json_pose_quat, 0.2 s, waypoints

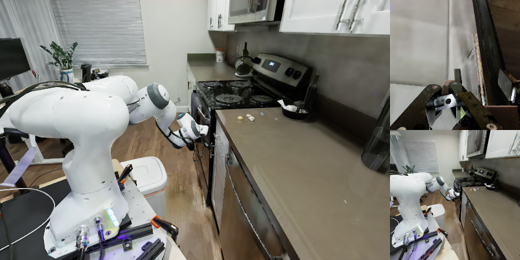R 728 305 -266, 56 -15 -81, 27 96 0, 50. Camera -24 -484 458, 54 69 -47, 79 -62 0
{"arm": {"position": [0.728, 0.305, -0.266], "rotation": [0.303, 0.129, 0.943, -0.040], "gripper": 0.050}}

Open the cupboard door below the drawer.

{"arm": {"position": [0.730, 0.303, -0.262], "rotation": [0.306, 0.129, 0.942, -0.043]}}
